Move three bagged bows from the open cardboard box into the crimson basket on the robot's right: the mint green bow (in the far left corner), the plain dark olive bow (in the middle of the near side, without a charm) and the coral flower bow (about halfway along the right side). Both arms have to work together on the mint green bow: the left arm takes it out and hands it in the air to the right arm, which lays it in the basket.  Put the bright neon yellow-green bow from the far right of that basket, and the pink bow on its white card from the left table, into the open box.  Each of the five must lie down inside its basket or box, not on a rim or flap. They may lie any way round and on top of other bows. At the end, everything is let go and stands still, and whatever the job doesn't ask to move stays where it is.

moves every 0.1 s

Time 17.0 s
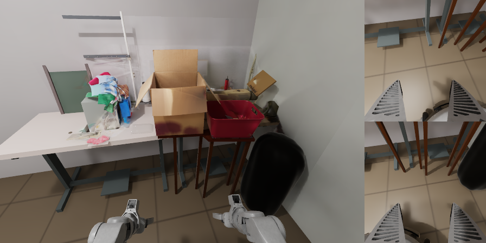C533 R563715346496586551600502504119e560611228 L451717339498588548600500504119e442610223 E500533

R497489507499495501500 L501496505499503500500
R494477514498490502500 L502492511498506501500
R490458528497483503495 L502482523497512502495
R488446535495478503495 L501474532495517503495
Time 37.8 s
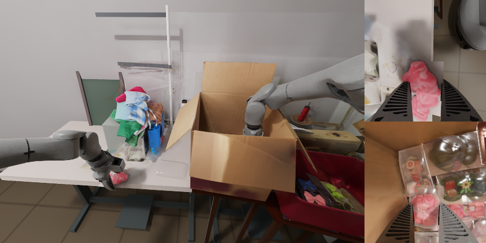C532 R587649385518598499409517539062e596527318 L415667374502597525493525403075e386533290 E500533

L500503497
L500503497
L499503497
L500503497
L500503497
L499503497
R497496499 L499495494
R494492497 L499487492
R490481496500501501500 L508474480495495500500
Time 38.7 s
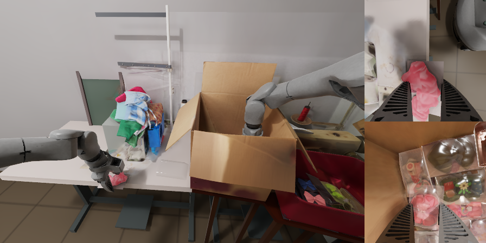C532 R585647384518598499409517538062e597525318 L416664369502598521495521402075e385531289 E500533

R488472496501502502500 L516465470492491500500
R490462502503504503500 L528458468490489498500
R493457507504505504500 L534455469490488496500
R495454509505506505500 L540449483494492494500
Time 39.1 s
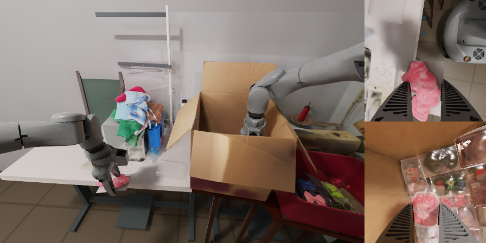C532 R582632384513599502411511544062e601516314 L427649355504600507510507401075e385525287 E500533

R495453509505506505500 L542444494498496492500
R495453509506506505500 L543441501500497490500
R495454509506506505500e515484484 L542441501500497490500
R495453507505506505500e514485484 L542442501500498490500
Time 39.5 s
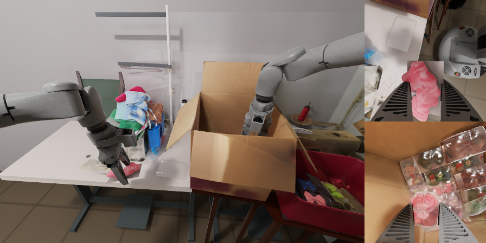C532 R580615387507599508414502551062e607508308 L445626354517598506515503401075e385518286 E500533

R494453507505506506500 L543442500500498490500
R494452507505506506500 L543441501501498490500
R493452506506506506500 L542441501501498491500
R493452505506505505500 L540441504502498491500
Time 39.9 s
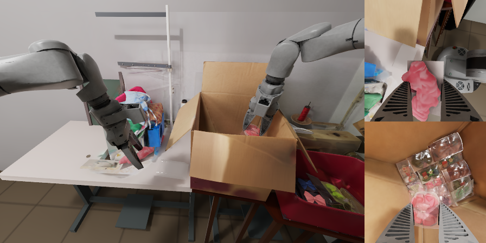C532 R579597389501599514419492558062e611502302 L463602354531595506518501402075e386512286 E500533

R494451504505505505500 L538441508504499491500
R494451503505505506500 L534440514506500491500e505479499
R494451502506505506500e505479481 L532439516508500492500e505478499
R494451501506505506500e504478480 L530432524512500492500
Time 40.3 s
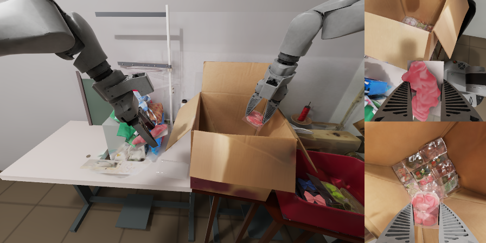C532 R577579389494598521425482563062e614496295 L477578358542589514518507402075e387505286 E500533

R494449502506505505500 L527434524512501492500
R495453501505505505500 L525436525513501492500
R496457500505505505500 L525434526514501492500
R496468500504503504500 L520447521511501494500
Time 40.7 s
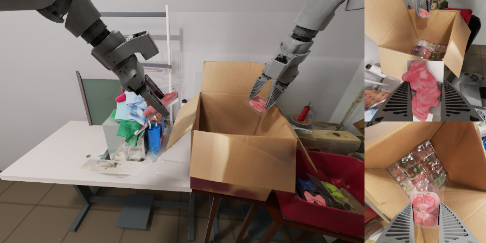C532 R576562389490596528430473567062e615490289 L486554368551581528519522404075e389501285 E500533

R496477500503502503500e497484491 L516460516508502495500
R497488500e495487495 L509478509505501497500
R498491502 L504490504
R497497501 L501497501
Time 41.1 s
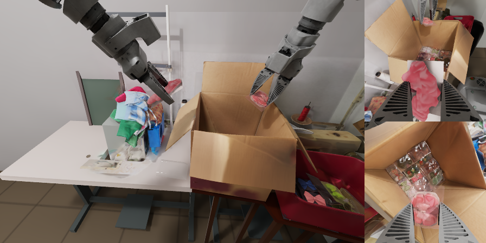C532 R576558389489595530432471567062e615487286 L489547371554578532519526405075e389499286 E500533

R497498500 L501498501
R497498500 L501498501
R497498500 L501498501
R498499500
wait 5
B504499494
B506497488
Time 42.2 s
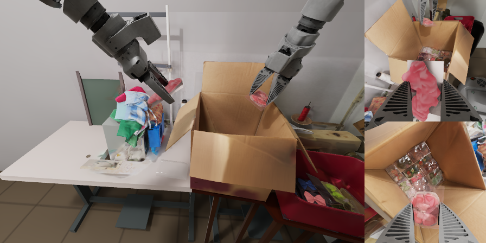C532 R575558389488595530432470567062e615487286 L489546371554577533519527405075e390499286 E500533

B508495483
B510493481
B510492480
B511491481
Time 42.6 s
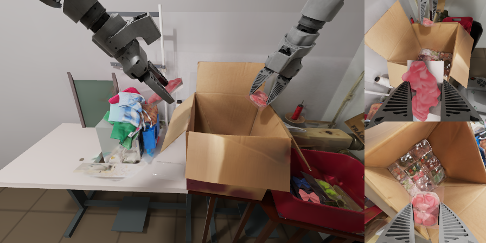C533 R577558385488595530432470567062e616487282 L491546367554577532518527405075e391499282 E500533

B511490481
B511490481
B511490480
B511490480
